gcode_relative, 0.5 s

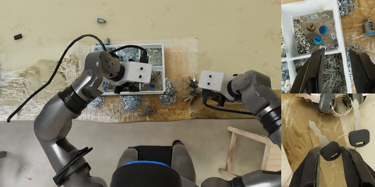R 270 -187 47, 6 26 -96, 96 -27 -2, 22. L 294 37 83, -9 -47 -88, -99 16 2, 27. Camera 138 -1 690, 21 5 -98, 0 -100 -5

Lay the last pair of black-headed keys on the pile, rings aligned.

T1 G91 G1 X6.6 Y14.0 Z1.8 A-0.1 B0.0 C-7.1 S0.0
T2 G91 G1 X0.0 Y0.0 Z0.0 A0.0 B0.0 C0.0 S26.2
